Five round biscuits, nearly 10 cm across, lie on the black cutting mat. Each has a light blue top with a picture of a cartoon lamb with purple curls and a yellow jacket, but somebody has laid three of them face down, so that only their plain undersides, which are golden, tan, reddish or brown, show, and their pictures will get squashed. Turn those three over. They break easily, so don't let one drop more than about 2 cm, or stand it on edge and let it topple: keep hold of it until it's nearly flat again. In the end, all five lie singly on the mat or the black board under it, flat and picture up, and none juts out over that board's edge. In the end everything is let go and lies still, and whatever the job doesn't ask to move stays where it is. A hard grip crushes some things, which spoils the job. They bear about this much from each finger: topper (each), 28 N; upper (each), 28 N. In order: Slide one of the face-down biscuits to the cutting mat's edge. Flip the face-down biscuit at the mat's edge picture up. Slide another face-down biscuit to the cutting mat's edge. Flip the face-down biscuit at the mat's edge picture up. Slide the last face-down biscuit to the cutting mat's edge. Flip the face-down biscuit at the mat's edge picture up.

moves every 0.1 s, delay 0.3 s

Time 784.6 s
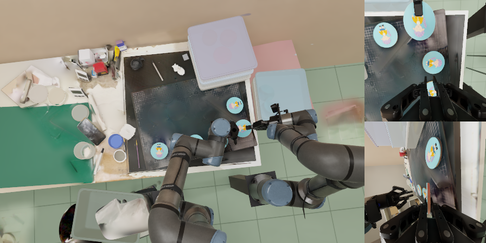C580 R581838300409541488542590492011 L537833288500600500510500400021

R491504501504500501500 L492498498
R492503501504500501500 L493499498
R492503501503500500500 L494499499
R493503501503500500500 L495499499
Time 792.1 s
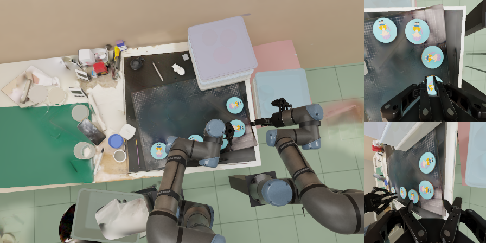C580 R590830303438579495578562507088 L532831287500600500509500400021

done
